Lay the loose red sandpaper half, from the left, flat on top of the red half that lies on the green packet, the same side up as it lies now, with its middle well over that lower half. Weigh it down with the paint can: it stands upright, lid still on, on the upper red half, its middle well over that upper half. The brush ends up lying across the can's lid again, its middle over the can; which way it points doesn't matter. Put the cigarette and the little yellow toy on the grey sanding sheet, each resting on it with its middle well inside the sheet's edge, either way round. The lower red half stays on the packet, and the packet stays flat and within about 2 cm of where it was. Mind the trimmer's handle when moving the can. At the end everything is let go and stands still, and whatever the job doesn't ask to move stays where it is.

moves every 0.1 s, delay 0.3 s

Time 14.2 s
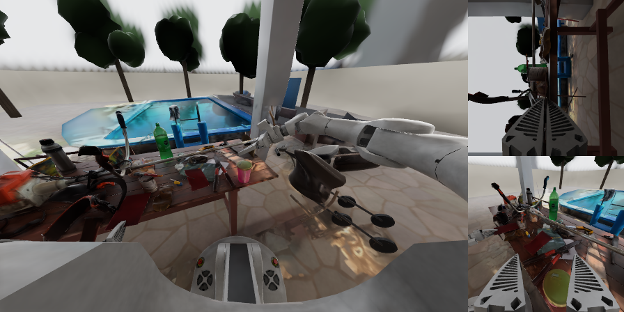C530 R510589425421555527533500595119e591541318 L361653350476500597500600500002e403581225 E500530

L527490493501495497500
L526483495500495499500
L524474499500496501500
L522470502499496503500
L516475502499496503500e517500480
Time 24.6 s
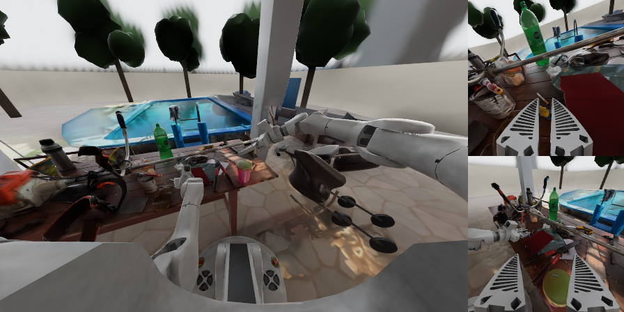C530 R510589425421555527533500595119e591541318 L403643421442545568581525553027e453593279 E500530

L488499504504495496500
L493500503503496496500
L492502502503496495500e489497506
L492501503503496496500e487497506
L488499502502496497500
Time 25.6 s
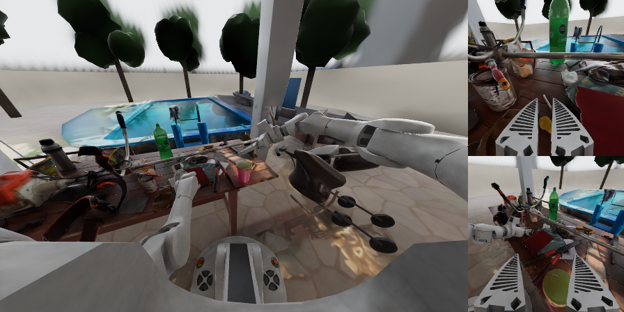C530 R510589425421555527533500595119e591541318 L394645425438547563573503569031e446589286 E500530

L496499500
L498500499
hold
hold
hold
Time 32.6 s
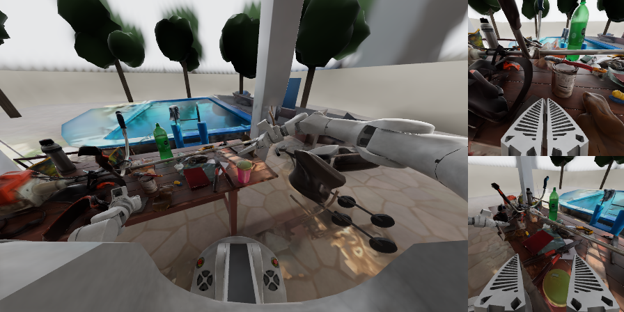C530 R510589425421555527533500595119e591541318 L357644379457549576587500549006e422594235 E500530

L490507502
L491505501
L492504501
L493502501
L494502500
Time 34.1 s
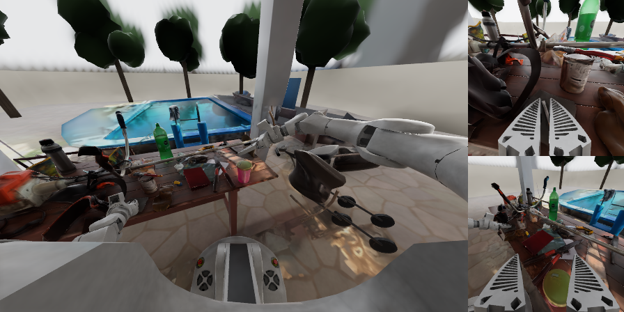C530 R510589425421555527533500595119e591541318 L351651379456548576586500550018e420594236 E500530

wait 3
L503493494
L506485488
L512479487499500499500
L518477489499502499500
L524481502498505499500
L527487512498507499500
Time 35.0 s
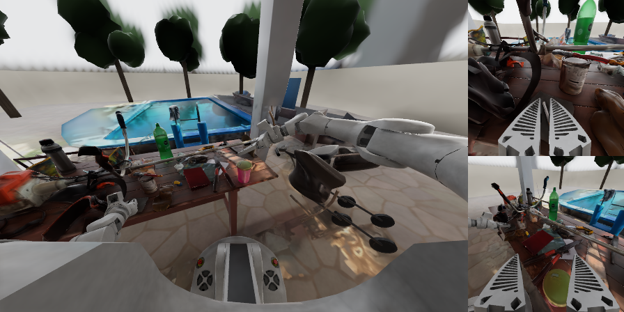C530 R510589425421555527533500595119e591541318 L354646377456548576587500550018e421594234 E500530

L528488519498507499500
L528488521498507499500
L530488522498508499500
L530489522499509499500
L530492523499508499511
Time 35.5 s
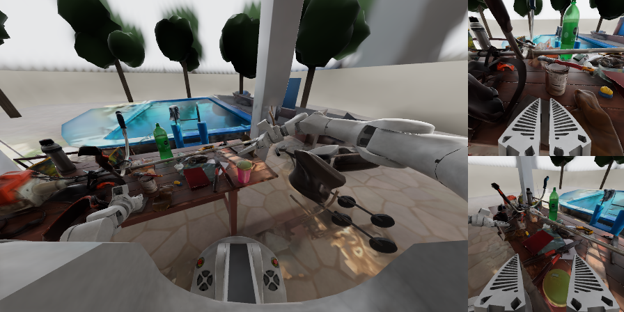C530 R510589425421555527533500595119e591541318 L366639382464551578591501541018e419593234 E500530

L531495523499507499511
L531496523499507499506
L531499522499507499513
L531502522498507499512
L530503521498507499507
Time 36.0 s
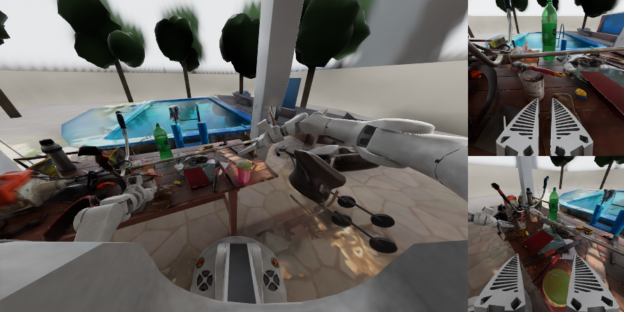C530 R510589425421555527533500595119e591541318 L381636393476553581596500528028e416592241 E500530

L517501513499504500500
L514501511500504500511
L517503512500504500511
L516502513500504500506
L513501511499503500500
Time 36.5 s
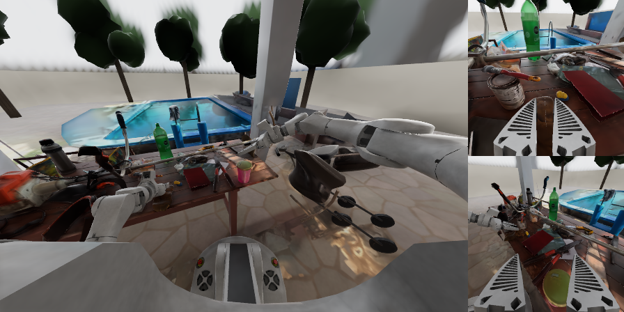C530 R510589425421555527533500595119e591541318 L394637401484555582598500519044e415592249 E500530

L510500509499502500500
L507500506
L505501504500502500505
L506502503500502500505
L506501504
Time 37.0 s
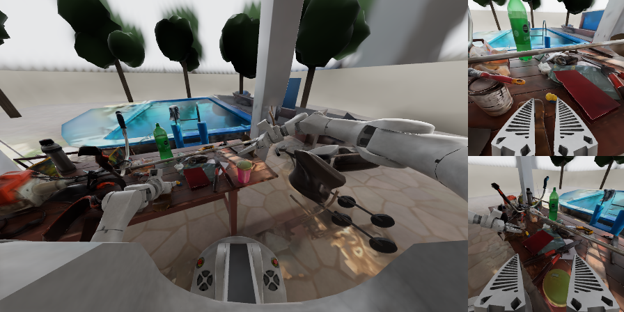C530 R510589425421555527533500595119e591541318 L400638406489555583599499514049e414591253 E500530

L506501505500501501500
L506501505500501500500
L504500504
L502499502
L502499501
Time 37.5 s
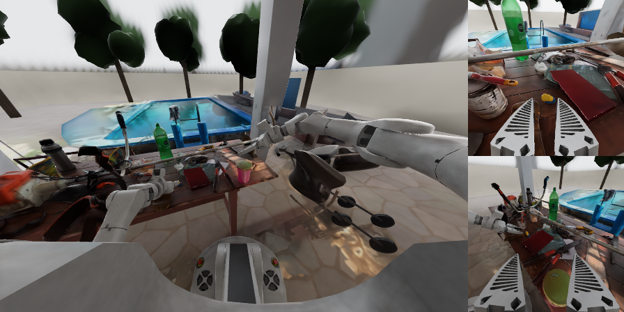C530 R510589425421555527533500595119e591541318 L403639408490556583599500512053e414591254 E500530

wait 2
L501506506
L500512512500501500500
L498516516
L497516518
L498513515
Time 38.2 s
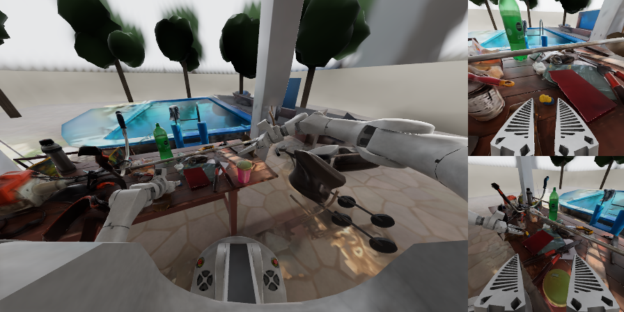C530 R510589425421555527533500595119e591541318 L404641410491556583599499511053e414591257 E500530

L498508512
L498506510
L499506510
L499503506500500501495
L499500503500500501495
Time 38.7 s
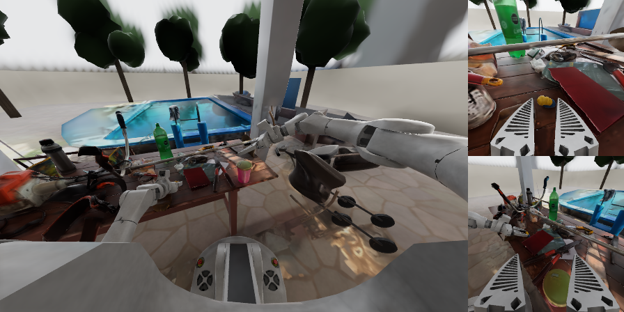C530 R510589425421555527533500595119e591541318 L403648417491556583599499511053e414590262 E500530

L499500501500500500494
L499500500500500500494
L499499500500500500494
L499499501500500500494
L499500500500500500494
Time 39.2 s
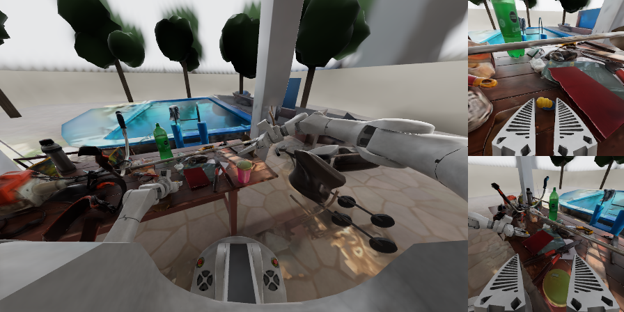C530 R510589425421555527533500595119e591541318 L403649418491556582599500511043e415589264 E500530

L500500500500500500494
L500500500500500500494
L500500500500500500495
L500500500500500500495
L500493500500500500507
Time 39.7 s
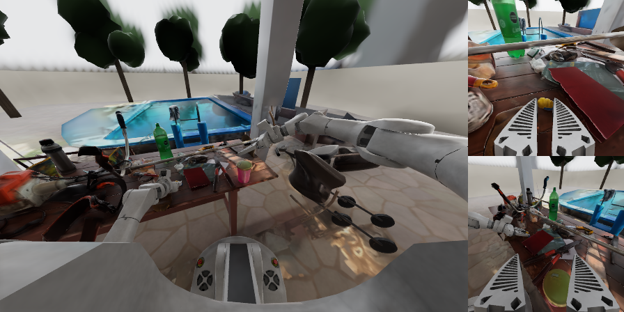C530 R510589425421555527533500595119e591541318 L403649418491556583599500511036e414589264 E500530

L500485500
L496477498
L493472497
L492475497
L493481497
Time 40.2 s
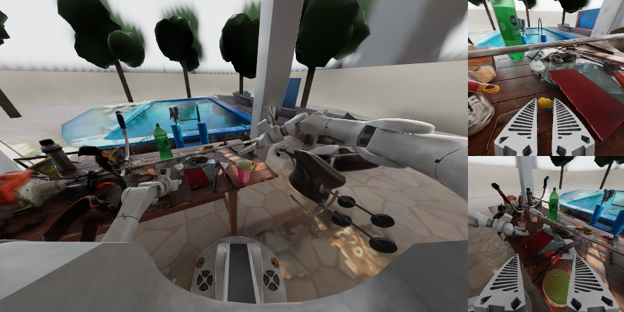C530 R510589425421555527533500595119e591541318 L403644418491556583599500510036e414589264 E500530

L496490498
L500496500
hold
hold
hold
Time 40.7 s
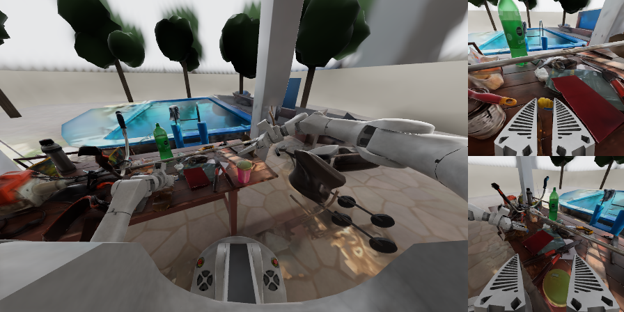C530 R510589425421555527533500595119e591541318 L400636417491556583599500511036e412588263 E500530

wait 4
L493500493
L486501487500498500500
L478503479
L476504475499497500500
L476504475499497500500
L477504475499497500500
L474504474
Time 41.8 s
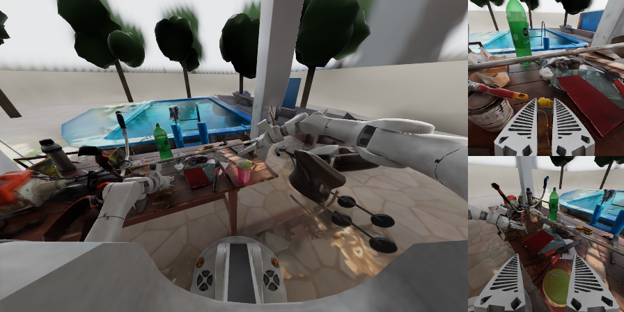C530 R510589425421555527533500595119e591541318 L392635411489555583599500514036e410588258 E500530

L474504473500498500500
L484503483
L485503483500498501500
L478501478500497500500
L473502473500497500500
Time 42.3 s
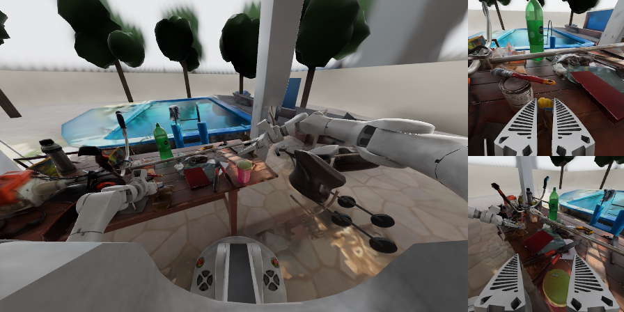C530 R510589425421555527533500595119e591541318 L381636399485556582598500518036e408588248 E500530

L486503484
L485503484499499501500
L478501479500498500500
L473501475500497500500
L486502485
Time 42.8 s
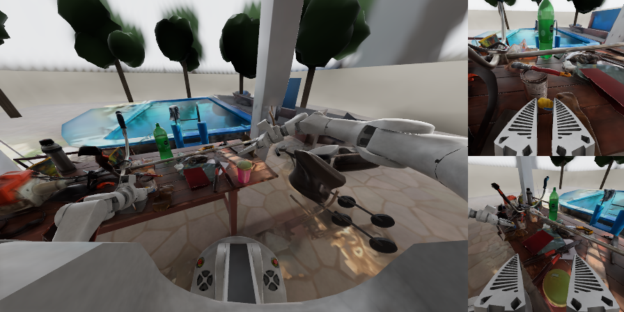C530 R510589425421555527533500595119e591541318 L372637390482556581598500522036e407587240 E500530

L489508490
L487512492500499501500
L484515490
L490509494
L492509497
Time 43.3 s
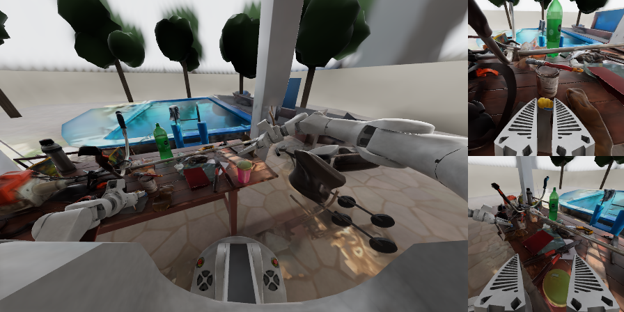C530 R510589425421555527533500595119e591541318 L363639383480556581597499525036e406586235 E500530

L493509499
L494510499
L496509500
L497508500
L498507500
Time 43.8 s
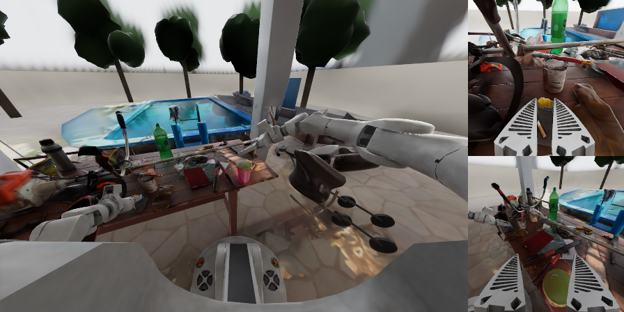C530 R510589425421555527533500595119e591541318 L359644381479556580597500526036e406586234 E500530

L499507500
L499507500
L499505500500500500514
L500502501500500500514
L500501501500500500509
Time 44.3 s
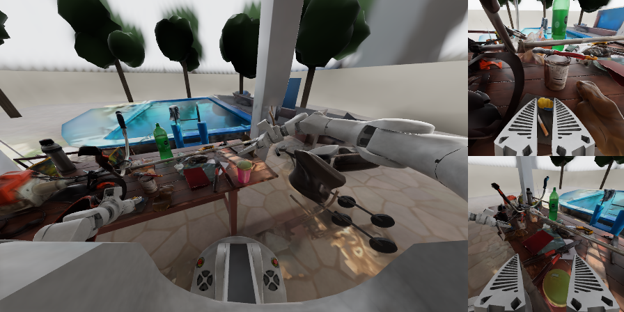C530 R510589425421555527533500595119e591541318 L358647381479556580597500526036e406586234 E500530

hold
hold
hold
hold
hold
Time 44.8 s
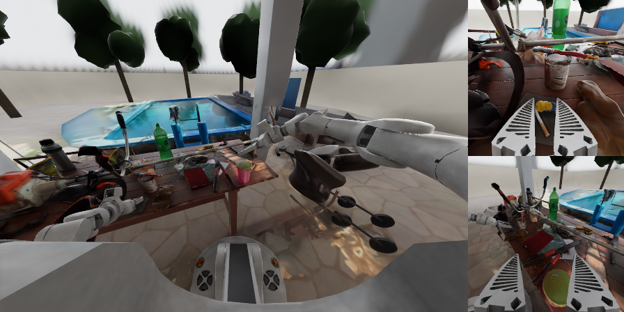C530 R510589425421555527533500595119e591541318 L358648381479556580597500526048e406586234 E500530

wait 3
L501491498500500500505
L501483496500500500505
L502475496500500500512
L504471498500500500510
L507475506504498501527
L509483513506496502523
L511491515506496502535
L509492514506497501525
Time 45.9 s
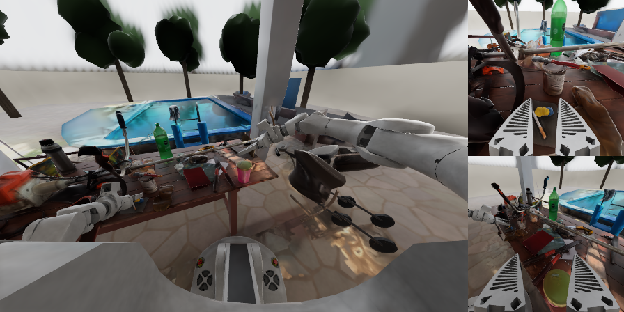C530 R510589425421555527533500595119e591541318 L360636381478554581596500526070e407586234 E500530

L507494512505497501513
L505495510503498501500
L502497505
L500497504502499501516
L502498505502498501516
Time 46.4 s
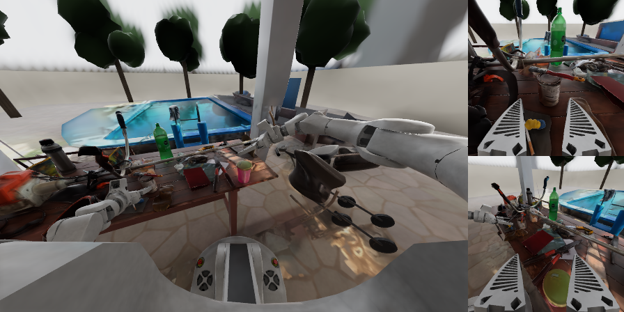C530 R510589425421555527533500595119e591541318 L365633388472546584595500531103e412590235 E500530

L503498506502498500509
L503497506502498500500
L502497506502499501500
L502499503
hold
